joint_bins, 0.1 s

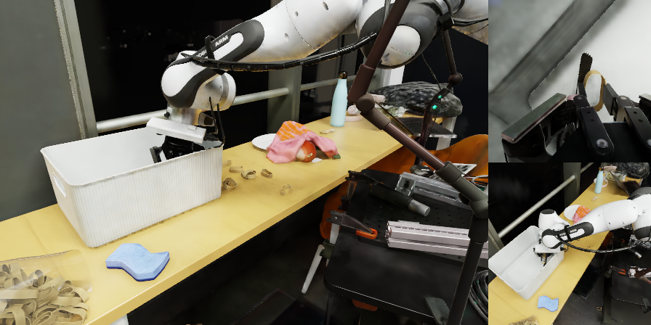R joints 30 68 -31 -63 52 128 52, 776 195 50, 12 23 -96, 89 40 21, 27. Camera 231 794 430, 44 -82 -38, -88 -47 0

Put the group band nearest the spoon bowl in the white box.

128 128 128 128 128 128 128 0
